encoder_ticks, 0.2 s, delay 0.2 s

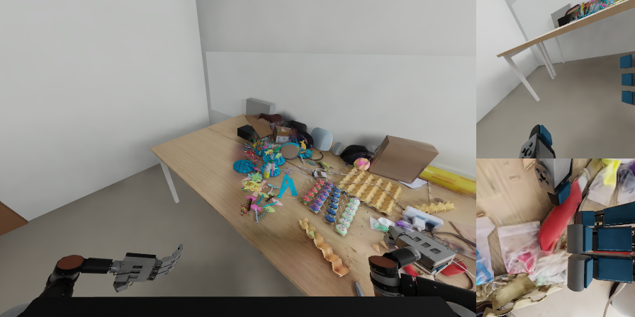R joints 120 -53 10 82 -20 -118 -63, 402 -701 22, -16 -5 -99, 28 96 -10, 0, tips -99 -67 135, -93 -102 130, -48 -83 81, -24 -98 77. L joints -80 -76 -121 74 -68 -101 8, 457 433 -93, 88 28 -37, 28 -96 -5, 144, tips -104 36 147, -157 205 127, -127 221 126, -95 235 127. Torso joints 505. Base. Camera 123 1 729, 81 0 -58, 0 -100 0
3409,1450,2163,2976,1826,704,1328,0,-99,-67,135,-93,-102,130,-48,-83,81,-24,-98,77,1139,1183,668,2888,1275,904,2140,144,-104,36,147,-157,205,127,-127,221,126,-95,235,127,505,0,0,2048

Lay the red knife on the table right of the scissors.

3419,1468,2175,3027,1818,678,1293,0,-99,-66,135,-93,-102,130,-48,-83,81,-24,-98,77,1139,1183,668,2888,1275,904,2140,144,-104,36,147,-157,205,127,-127,221,126,-95,235,127,505,0,0,2048
